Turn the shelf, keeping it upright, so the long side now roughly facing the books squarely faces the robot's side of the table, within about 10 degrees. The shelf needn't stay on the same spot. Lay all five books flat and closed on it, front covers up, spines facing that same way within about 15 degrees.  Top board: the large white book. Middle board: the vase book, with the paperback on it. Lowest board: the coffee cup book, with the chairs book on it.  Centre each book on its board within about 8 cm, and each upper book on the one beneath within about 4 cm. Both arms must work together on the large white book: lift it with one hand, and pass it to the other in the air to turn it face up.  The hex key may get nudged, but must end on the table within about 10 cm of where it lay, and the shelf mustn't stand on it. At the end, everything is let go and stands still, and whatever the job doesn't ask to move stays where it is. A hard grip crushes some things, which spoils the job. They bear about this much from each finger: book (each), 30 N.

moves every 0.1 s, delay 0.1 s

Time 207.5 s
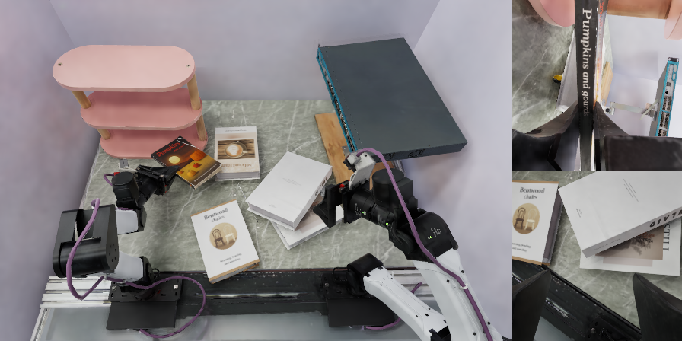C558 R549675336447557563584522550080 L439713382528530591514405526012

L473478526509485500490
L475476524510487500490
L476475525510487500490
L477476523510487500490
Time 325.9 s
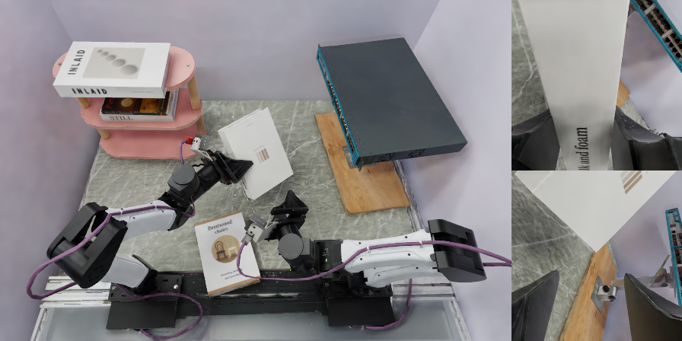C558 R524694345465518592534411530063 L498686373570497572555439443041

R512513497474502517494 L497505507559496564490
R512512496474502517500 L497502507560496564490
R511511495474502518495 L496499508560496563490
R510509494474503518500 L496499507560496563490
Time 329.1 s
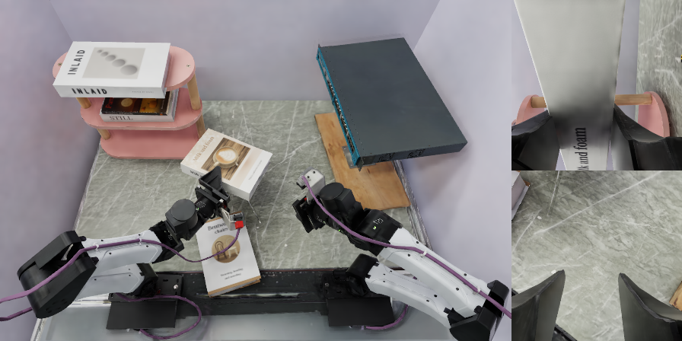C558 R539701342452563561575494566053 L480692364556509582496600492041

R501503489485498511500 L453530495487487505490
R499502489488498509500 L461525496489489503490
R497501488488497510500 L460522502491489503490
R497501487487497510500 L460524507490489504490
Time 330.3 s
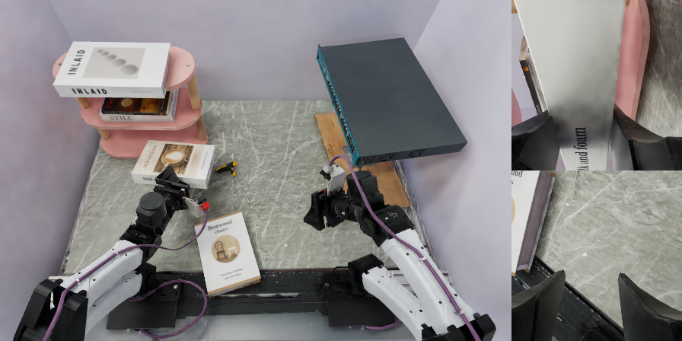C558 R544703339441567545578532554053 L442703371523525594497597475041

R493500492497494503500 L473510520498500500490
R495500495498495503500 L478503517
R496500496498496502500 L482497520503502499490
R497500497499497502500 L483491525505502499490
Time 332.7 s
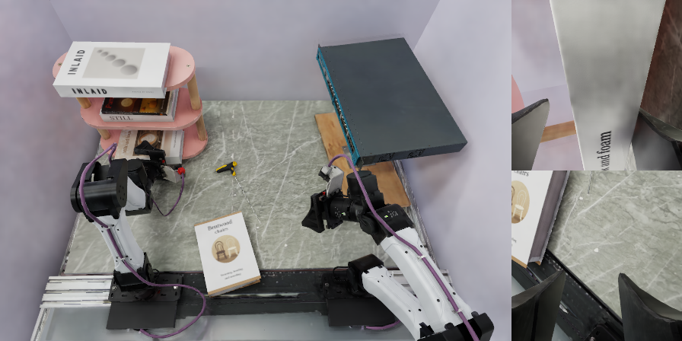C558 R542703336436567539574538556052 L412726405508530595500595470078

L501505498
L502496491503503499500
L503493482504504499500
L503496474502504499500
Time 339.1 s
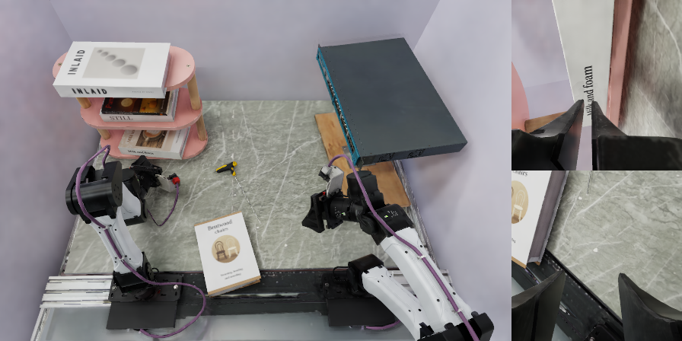C558 R543703336436567539574538556052 L409726399510528595496596472010

L500498500
hold
L500498501
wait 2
R488503490499501497500 L501499498499499496500
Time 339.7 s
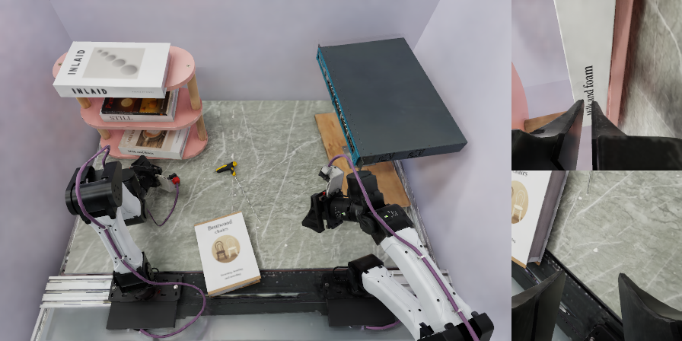C558 R543703336436567539574538556052 L409726399510528595497596472010

R477506481498503495500 L502500495498499491500
R467509474497504494500 L503502493496499487500
R477507483498508495500 L503506493495499488500
R481508490499515494509 L504511492492499487500
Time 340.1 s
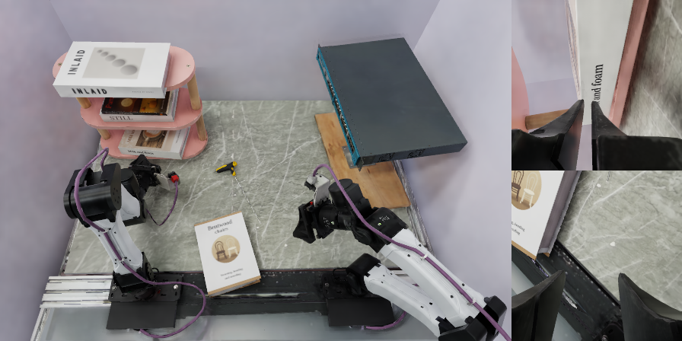C558 R535705328437570532571536561052 L409723398511526596504596474010

R480510491499518493509 L505514491491499485500
R473513484498516492507 L506515489490500483500
R479509489499515494500 L504514491491500486500
R479505493501517495506 L505516491490500485500
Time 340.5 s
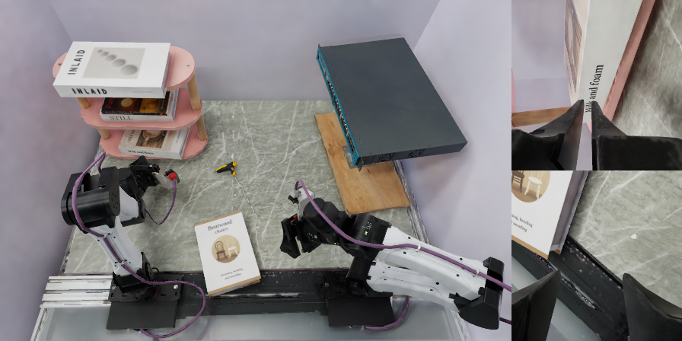C558 R527709319445577532576531557061 L410723397514527595516594471010

R475499492504517497506 L507516491490500485500
R467497485505515497500 L508516490489500483500
R472495488504513498500 L507514492490500486500
R475499490504515497500 L507515491489500485500
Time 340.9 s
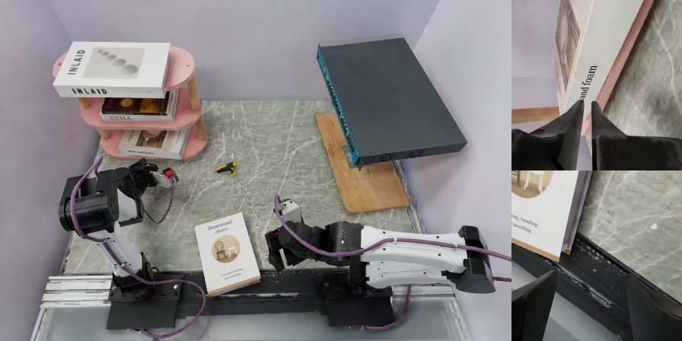C558 R520713312454581536582524552066 L411724395517530594528590466010

R475500488505515496500 L507516491489500485500
R471500481506513495500 L508516491488499483500
R478502484505511495500 L507514493490500486500
R482505486506512494500 L507512494489500486500
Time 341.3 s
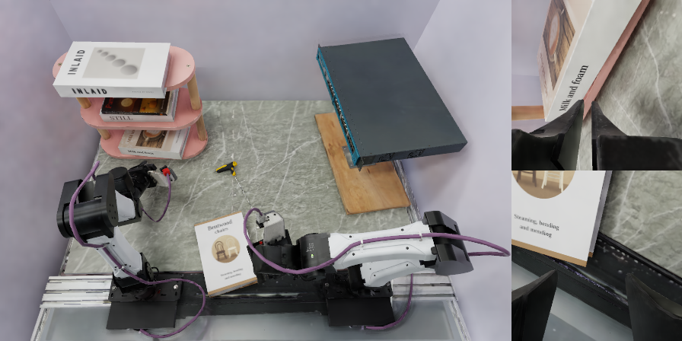C558 R511716305462584540587518546066 L412725393520533592539583461010

R483505486506512494500 L507512494489500486500
R477506480507512492500 L507510494488500484500
R483506484506509493500 L506507497491500487500
R485508486507510493500 L507507496490500486500
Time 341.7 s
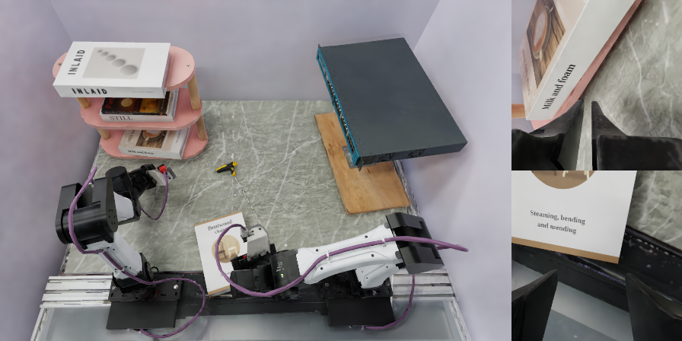C558 R502720298470585543591512539066 L414727391524537590550575456010

R486509487508510493500 L508508495489500486500
R480511482508510492500 L508508494488500484500
R486511485508507492500 L506506496490500487500
R495519497507506494500 L508507493488499485500
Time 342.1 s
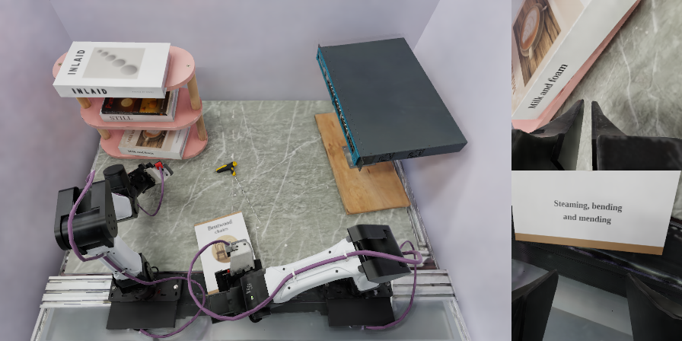C558 R494724290478586546594507533066 L415727390528540587559565452010

R501525508507505495500 L511508490485499482500
R502522510507504496500 L510507491487499484500
R499522521507502497500 L510506489485499482500
R497517532507501498500 L512508485483499480500
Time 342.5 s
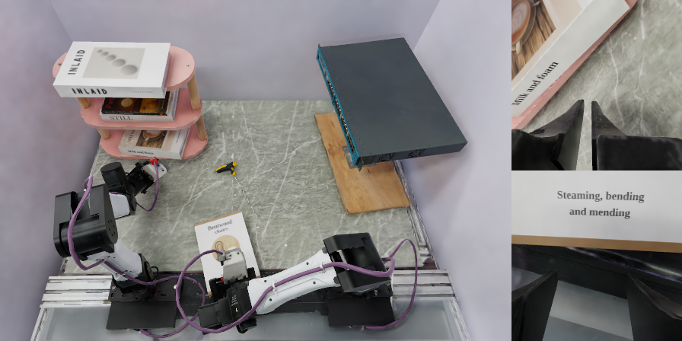C558 R492731288482586548595503530066 L417727388532543585568552448010

R494509545507501498500 L515509481480498478500
R492504552507500498500 L517507479480498476500
R491502552507498497500 L519508477479498475500
R492502551507497496500 L519508475478498475500
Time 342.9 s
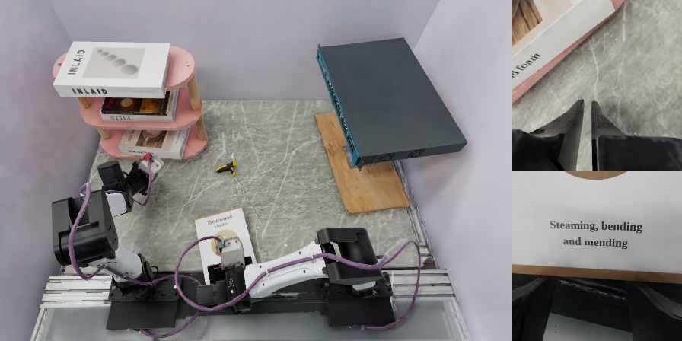C558 R488734299483586549597505526066 L420728384537548580577532445010

R493502550506496495500 L519508475477498475500
R493502549506496495500 L521506474477498475500
R491501549505496495500 L521505474477498475500
R487499547504496496500 L521504472476498475500
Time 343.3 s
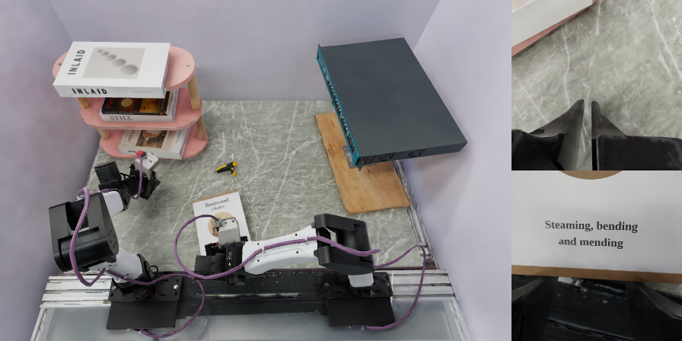C558 R486735314484585551597503525066 L423729378545552573583505445010

R490485527503495497500 L521503472476498476500
R495472507502495497500 L521501472476498476500
R501461490502495497500 L522500471476498476500
R506454483502496497500 L522499470476498476500
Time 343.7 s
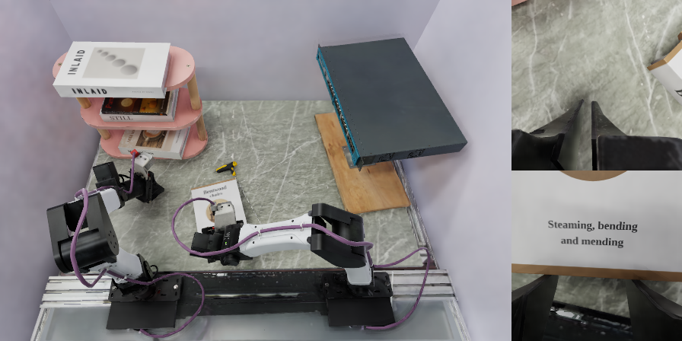C558 R483733324484584552597502526066 L427730372553555564584478450010

R511456500500494502492 L521497471477498477500
R515461519497491506492 L520497472478498479500
R516470530496490508484 L518497475480499481500
R515481541496488510484 L519496475480499481500
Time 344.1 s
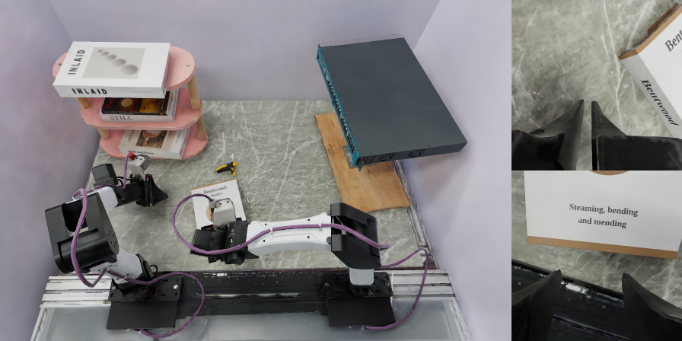C558 R484723323478584549595507531058 L431730366560556557580456459010

R508489539495485513484 L519496474480498480500
R503494528496484512484 L518496477482499482500
R503492529497482515484 L520497475481498481500
R502489530499481519484 L523496473479498480500
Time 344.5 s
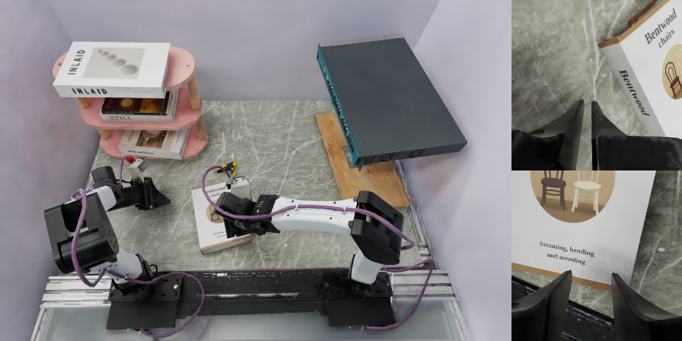C558 R490722337467585542592519535035 L434729361565556551575441469010

R501489522500483517484 L520497476482499482500
R503486524501484520484 L522498473479498480500
R503484522502482522486 L524499471478498479500
R502486514502484519490 L522500473480498481500
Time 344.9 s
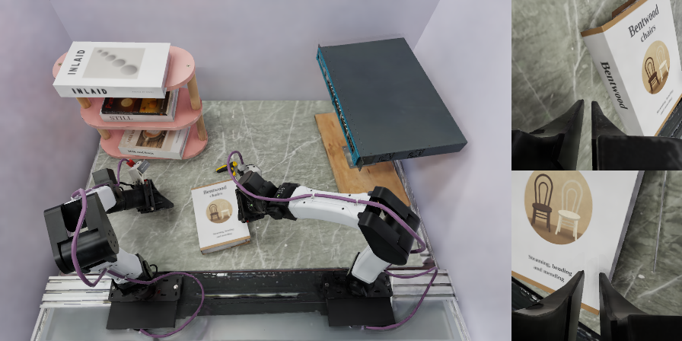C558 R494723346451580534584533543012 L438727357570554547568430478010

R503487517503485519492 L524501471479498480500
R498487514504485520500 L524500472479498481500
R498490512504485520500 L524499473479498481500
R499493512504487518500 L522499475481499482500
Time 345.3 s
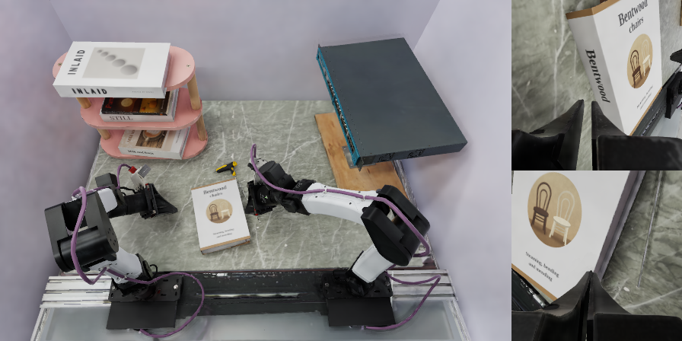C558 R498723352436572528574547549000 L442728352574551543560421490010

R495493510505488516500 L520498477483499484500
R492496506504489513500 L519498479485500485500
R493500504503490510500 L518498481486500487500
R495503504502492508500 L517497482487500487500
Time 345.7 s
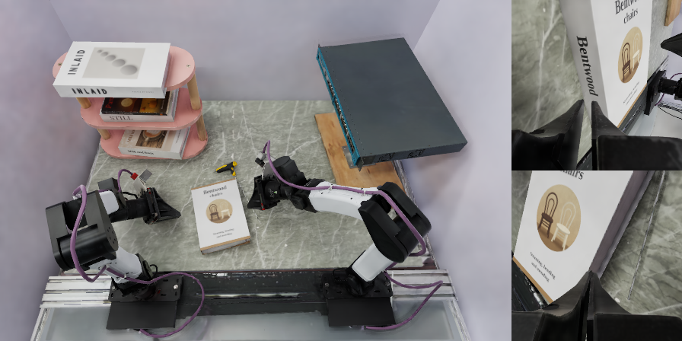C558 R499723355425562524563555554000 L445728348577548541553415500010

R497503504502492508500 L516497482487501488500
R498504504502493508500 L515497483488501488500
R498503502502493506500 L514497485489501489500
R497501500502495505500 L513498485490501490500
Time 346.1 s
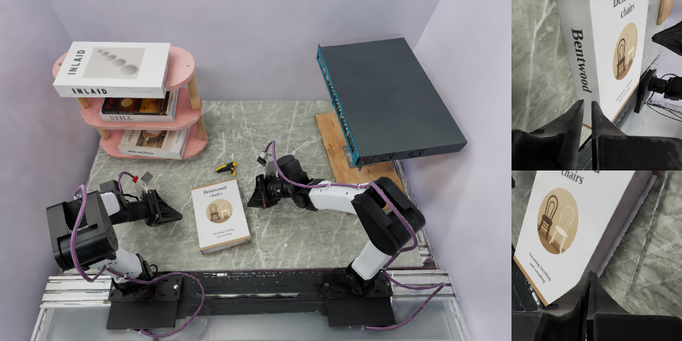C558 R499725357420557521557559556000 L446727347579547539549413505010

R496498499502495503500 L512498486491502491500
R496498499502496502500 L511498488492502492500
R497499499501497501500 L510498489492502492500
R498500499501497501500 L510498489492502492500
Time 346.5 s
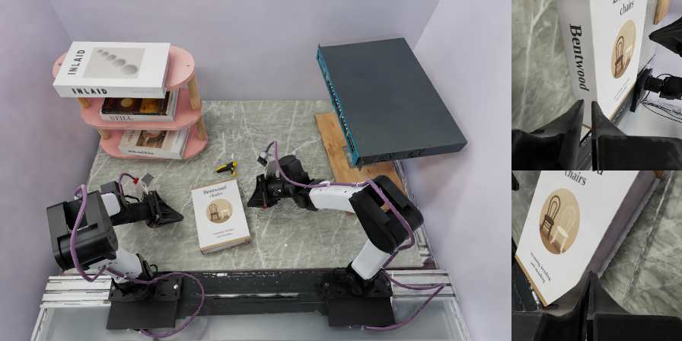C558 R499725357418554520554561558000 L447727346580546539547412507010

R498500500 L509498490493502493500
L506498493496501496500
L503498496
R499498501 L501499498
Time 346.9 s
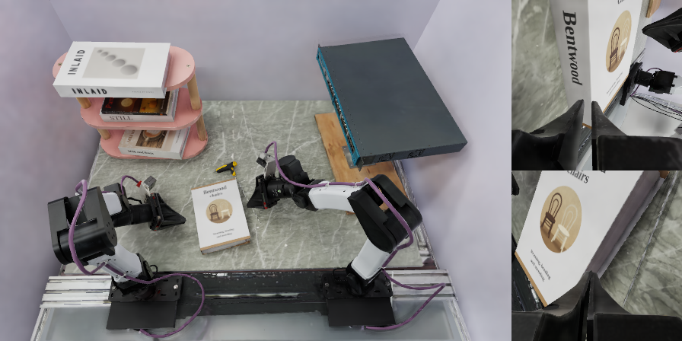C558 R499725357418554518553561559000 L449727344583543535542410512010

R499498502
R499498502
R499498502
R499498502
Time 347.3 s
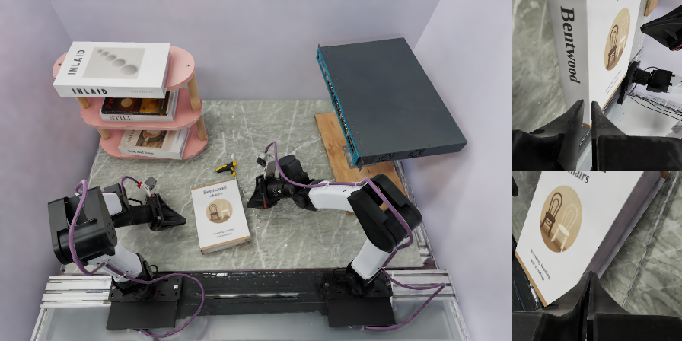C558 R499725357418554518552561560000 L450727343584543534541410513010

R499498501
R499498501
R499498501
L499500502
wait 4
R501511501 L503512507
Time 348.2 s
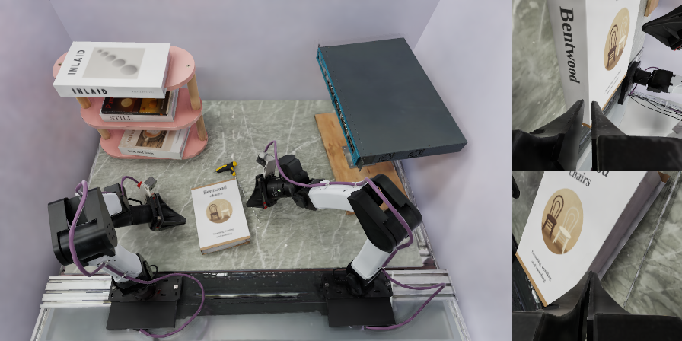C558 R498724357417553518552561560000 L450727343583543535541410512010

R501521502 L506524513
R500530503 L513530517
R501535502 L516531520
R495525498 L520520521
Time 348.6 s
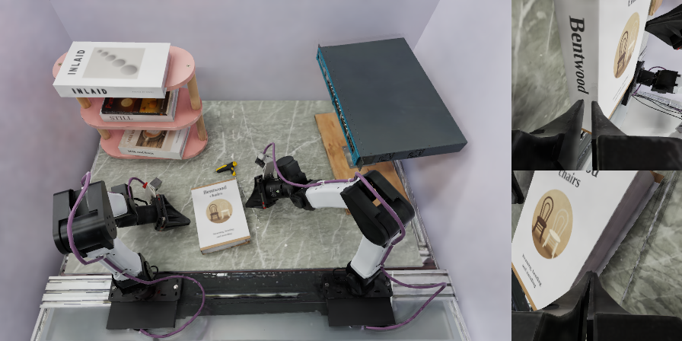C558 R498729359418554518553561560000 L453732344584543532541410512010

R488514495 L522512522502497501500
R489504495 L514505517499503501500
R493502496 L506502512496509502500
R496501495 L501496509495508502507
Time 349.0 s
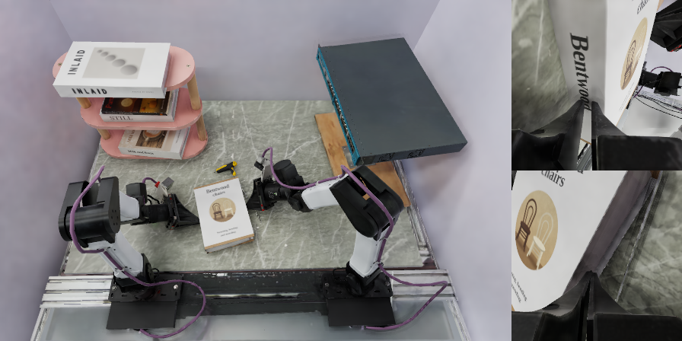C558 R497734360419555520554559559000 L459735347586542530541409510009

R498501493 L501491504496507502507
R499501491498498502500 L504487496497504498514
R500501491498497502500 L507484496498503496509
R501502491498497502500 L509481501501502493515
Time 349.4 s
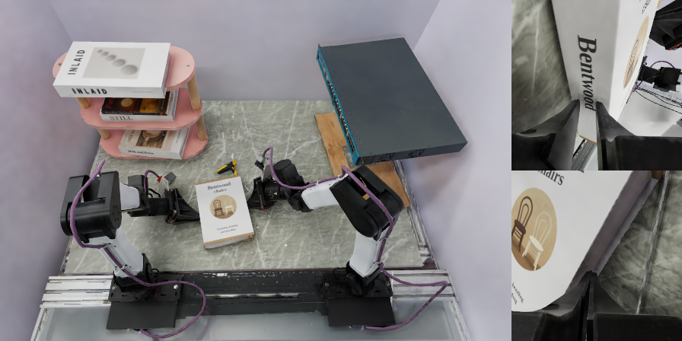C558 R497734361419555522556558559000 L459734349587544524542410511021

R502503491498497502500 L511478504503502490510
R503503490498497502500 L513477504502501487515
R503504489498496502500 L515476505503501486509
R503504488498495502500 L517476505503501486511
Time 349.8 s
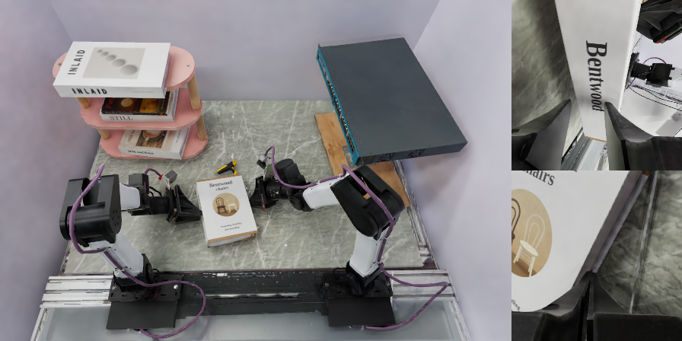C558 R499735362420555523557558558000 L462730349589539524537408509038

R502504488499495502500 L518476506504501486506
R502505488499495503500 L518475509505501486500
R501505487498495503500 L518475510505500487500
R502506488498495503500 L519475513506500488500
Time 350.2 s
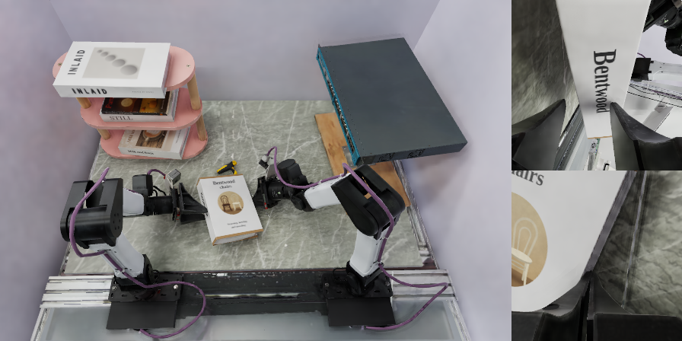C558 R501736363420555524558558558000 L467725349594527523525404508046

R502507488498494503500 L520475514506499488500
R501505488499494503500 L514481514505499491500
R499503487499494503500 L505482512503498495506
R498502487499495502500 L498482511503497498506
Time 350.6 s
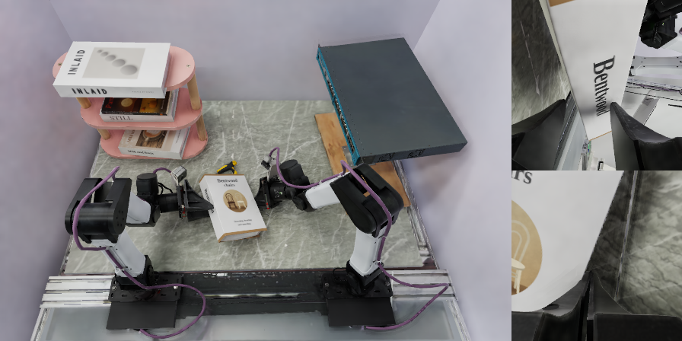C558 R502737363420555523557559557000 L472719350596516522515401505047

R498501487499495502500 L496482508502497499500
R499503488499496501500 L495484506
R499503489499497501500 L496489505
R499503491 L498492505498498500512
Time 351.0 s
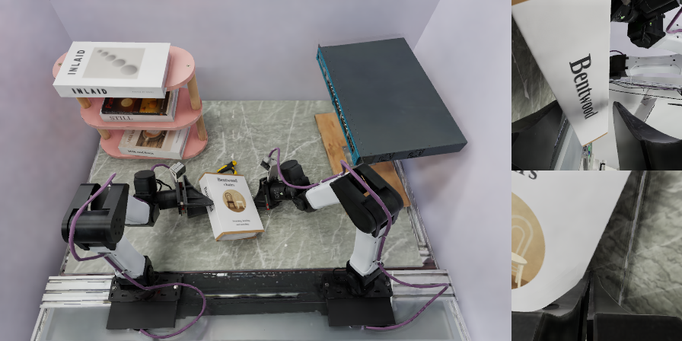C558 R501737362418553521554560559000 L472714350596514523514401501052

R500502494 L500492506498499500512
R500501497 L500493507499499500509
L501491508500499500513
L502490509500498500513
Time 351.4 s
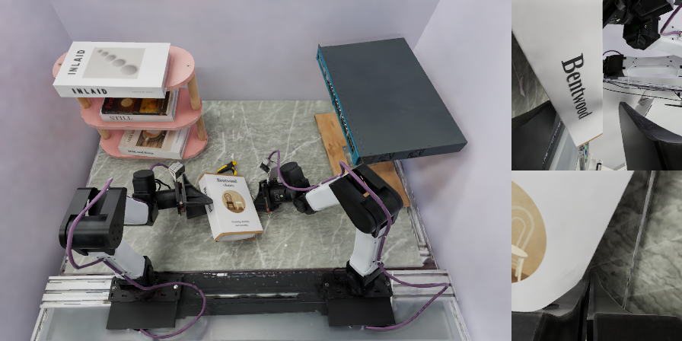C558 R501737360417553519553561559000 L472713350596514523514401503065

L502491509500498500509
L502492509
L501495509
L500496510
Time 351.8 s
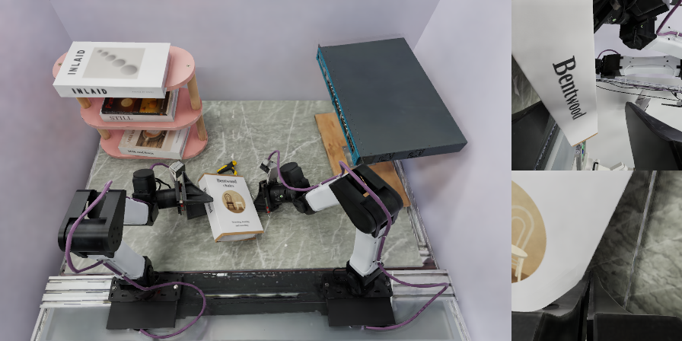C558 R501737359417553519553561559000 L472712350596514523513401504076

L500496510502498501500
L500496510502498501500
L500496509502498501500
L500498506
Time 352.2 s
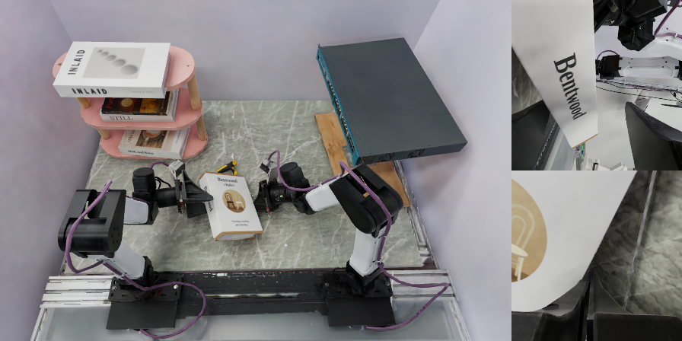C558 R501737359417553519553561559000 L472711351596513523513401504076

L500500503
hold
hold
hold
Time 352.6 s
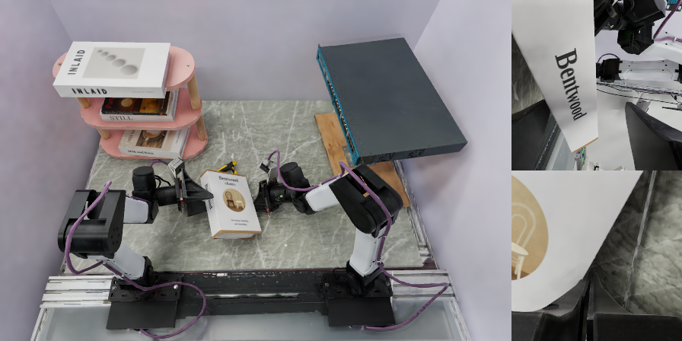C558 R501737359417553519553561559000 L472711352596514525514401503076

hold
hold
L509504502498500507500
L518507504496499515500
L518512504495498522500
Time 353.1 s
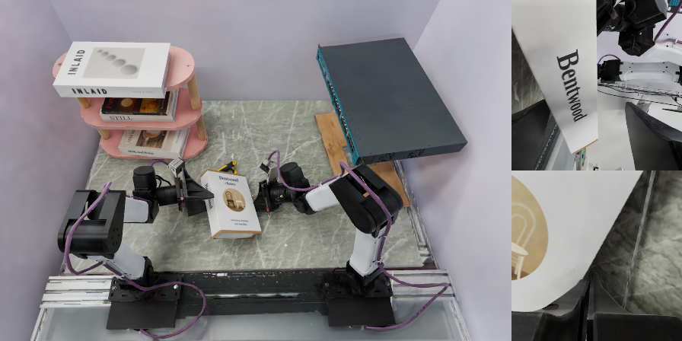C558 R501737360418553519553561559000 L474711353596516525516401504076

L511520502493497526500
L499531500491496525492
L493539496489497523492
L492534493491498517484
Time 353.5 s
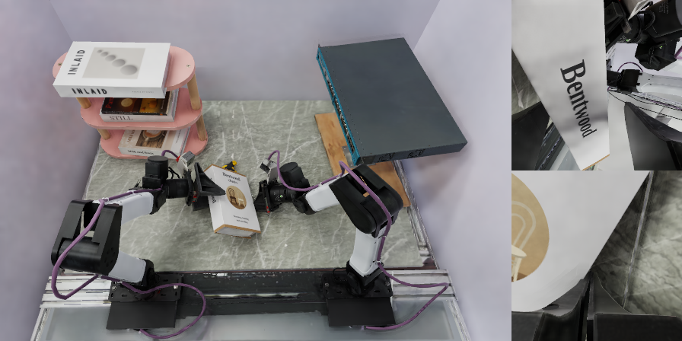C558 R501737360418553520553560559000 L479711355590535525535406506071

L493526493494500512484
L495518494495500509484
L496514497497501507484
R503485500500499500505 L498511497497501505484
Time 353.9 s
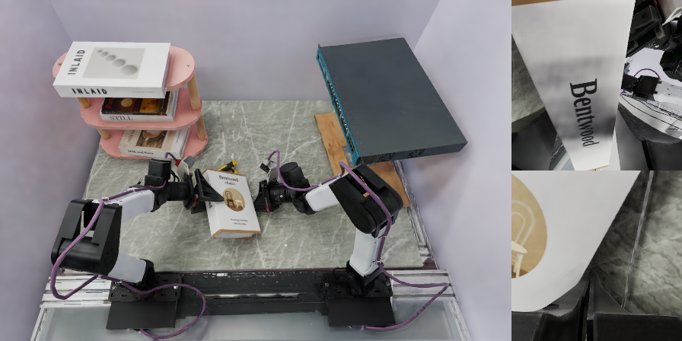C558 R501737360418553520553560559000 L477717354585547525545412512051

R507471501500500500505 L498510498498501504484
R508466501500500500505 L499508498498502503484
R515452498504501499516 L494491498499501503484
R521444495507503498516 L488475496500501503484
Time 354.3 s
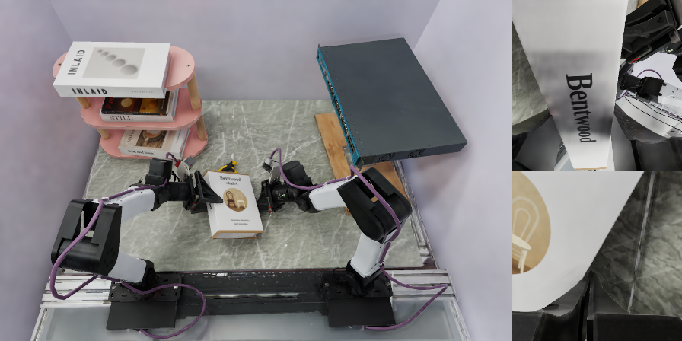C558 R504734358420556519556560557002 L477718354584549524548413513043

R526442491509504497530 L480474495501496501484
R527446487509505497520 L474479495502491500492
R532466484505506494514 L473489495500488498492
R536483481501508490519 L474498493499487497492
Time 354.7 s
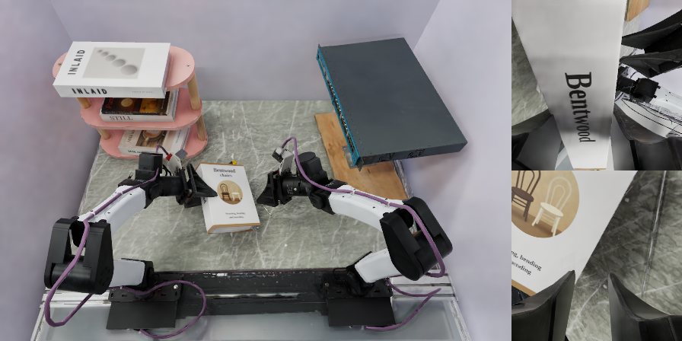C558 R509713357419551528556554563033 L472708355582549531548413511042

R538488481500509488518 L475502493498486496490
R538485483501509489513 L476503494499485495490
R538482484502509490520 L477500497501484495490
R539480486502510490519 L477499500502484494490
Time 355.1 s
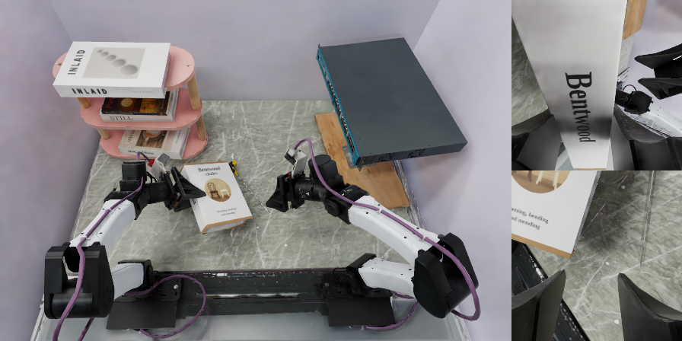C558 R518704351424554535562548562054 L464707353577547544544412517042

R537478487503510490514 L477498502503484494490
R536473488504510490508 L476498504503484494490
R536470487505509491508 L477499504503484494490
R537472487505509491506 L478498504503485494490
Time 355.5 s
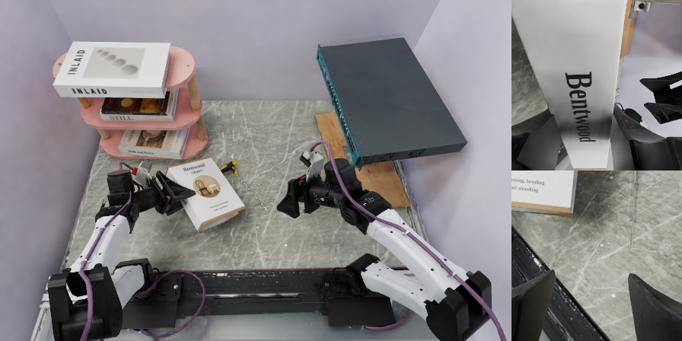C558 R527696346429556543569541560074 L456706354569542559537410521042

R538473486504510491500 L478499504504485494490
R538474486504510491500 L477499505504485494490
R536474486504510491500 L478499504505485494490
R537474485504510491500 L478498505505485494490
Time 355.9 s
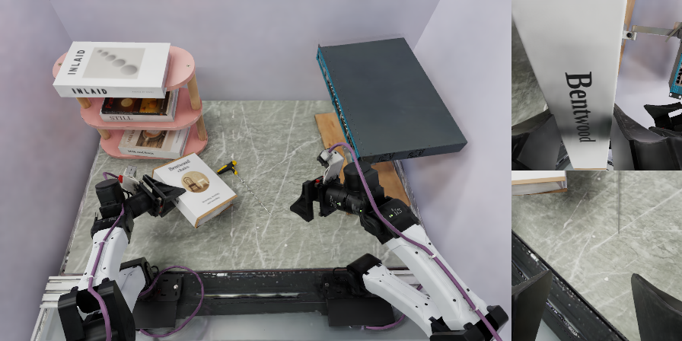C558 R536686341435556552575534557078 L449706355560537571530407523042

R537473484504510490500 L478497504505485494490
R537473485505510491500 L479496505505485495490
R528484490503508492500 L476496508505482495490
R519496495500506494500 L473496510505479495490
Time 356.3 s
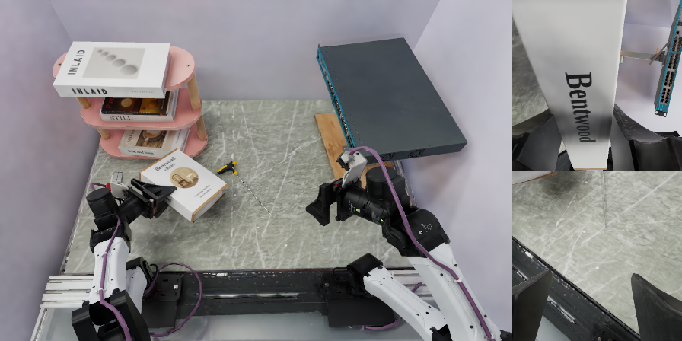C558 R545675336442554561580526554078 L443704356549531581522405523042

R512502499499504495500 L468497518504475494490
R508501502499504496500 L464497524504473494490
R506499504500503497500 L464498533503474494490
R505497504501503498500 L464498537504476495490
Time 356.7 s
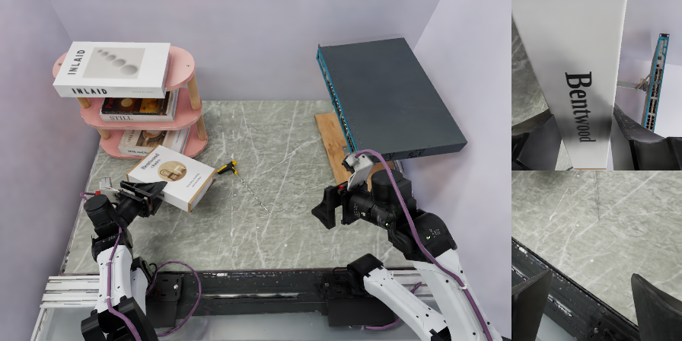C558 R548676335445557561582524552078 L435703360532526591513404523042

R503497504 L468497536504479496490
R502498503 L475495527505484498490
R501499502 L479488524508487500490
L482485523509490502490
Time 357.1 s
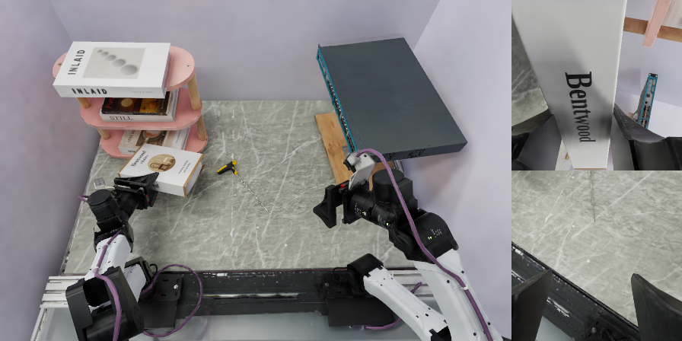C558 R549675335447557563583522551078 L428706368517528594503404528042

L485489522507492501490
L487488520506493501490
L488484518508494502490
L489483517508495502490
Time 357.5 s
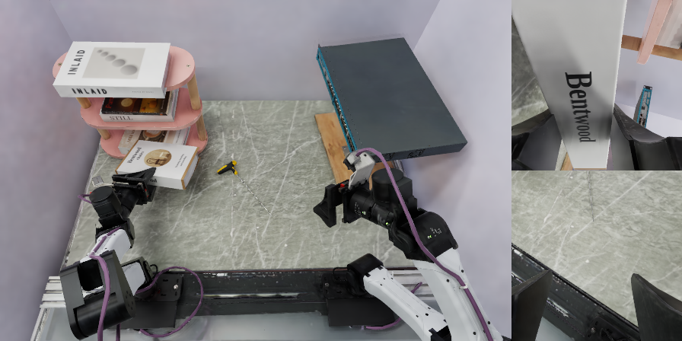C558 R549675336447557563584522550078 L425706373511527596500404527042

L489486516507495502490
L490488515506495502490
L491488515506496502490
L492488512506497502490
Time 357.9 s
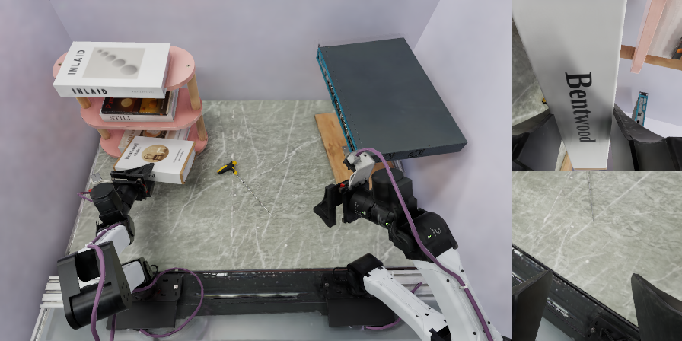C558 R549675336447557563584522550078 L424705376508526596500403526042

L493489509505497502490
L494489507505498502490
L495489506505498502490
L495489506505498502490
